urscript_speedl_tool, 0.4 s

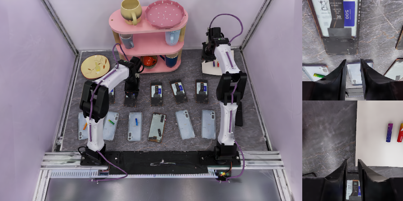R 284 890 728, -2 86 51, 99 9 -10, 17. L -143 928 508, 1 100 6, 100 0 -8, 23. Camera 989, -4 89 46, 100 4 0

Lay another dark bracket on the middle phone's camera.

speedl(in_tool([-0.069, -0.084, -0.033, 0.04, -0.10, 0.03]), a=5) # right
rq_move(205) # right
speedl(in_tool([-0.026, 0.017, -0.034, 0.07, 0.13, -0.06]), a=5) # left
rq_move(188) # left
